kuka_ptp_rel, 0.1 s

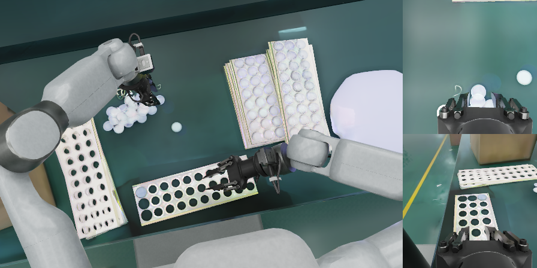R joints 23 12 -87 125 47 -7 -35, 274 -49 95, -3 78 -62, 100 3 -1, 31. L joints 137 78 -68 -66 -72 20 43, 570 47 43, 1 -27 -96, -100 -6 0, 43. Camera 116 -1 1208, 26 -5 -96, -19 -98 0

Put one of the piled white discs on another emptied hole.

L: PTP_REL {A1 0.72, A2 0.13, A3 -0.01, A4 0.60, A5 0.18, A6 -0.20, A7 -0.14}
L: GRIP(44.2)
